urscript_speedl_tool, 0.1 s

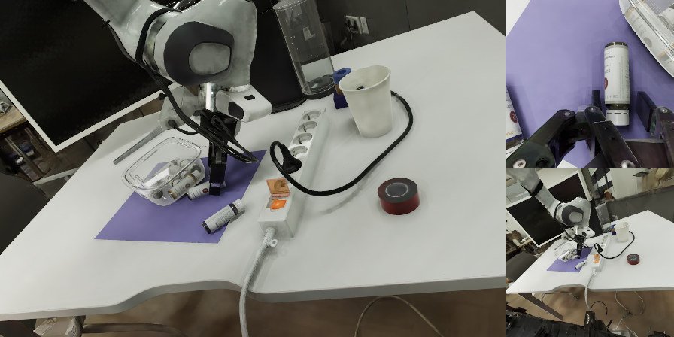R -228 358 565, -50 87 -5, -10 0 100, 41. Camera 374, -21 52 83, 93 38 0

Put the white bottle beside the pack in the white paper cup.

speedl(in_tool([0.000, 0.000, 0.000, 0.00, 0.00, 0.00]), a=5)
rq_move(138)
